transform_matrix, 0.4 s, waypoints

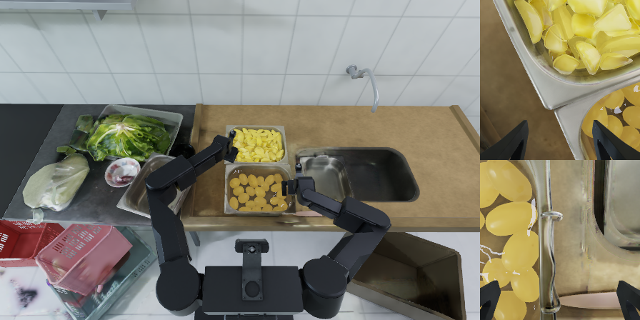R 445 -234 285, 31 -1 -95, -1 -100 1, 100. L 601 86 330, 22 -9 -97, -40 -92 0, 56. Camera -106 44 1352, 56 -2 -83, -1 -100 1
right matrix: 0.952 -0.009 0.305 0.445 -0.006 -1.000 -0.011 -0.234 0.305 0.008 -0.952 0.285; gripper: 0.100
left matrix: 0.890 -0.402 0.217 0.601 -0.391 -0.916 -0.094 0.086 0.237 -0.002 -0.972 0.330; gripper: 0.056

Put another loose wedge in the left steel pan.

right matrix: 0.952 -0.008 0.305 0.445 -0.005 -1.000 -0.010 -0.233 0.305 0.008 -0.952 0.285; gripper: 0.099
left matrix: 0.888 -0.402 0.222 0.656 -0.389 -0.916 -0.099 0.000 0.243 0.002 -0.970 0.323
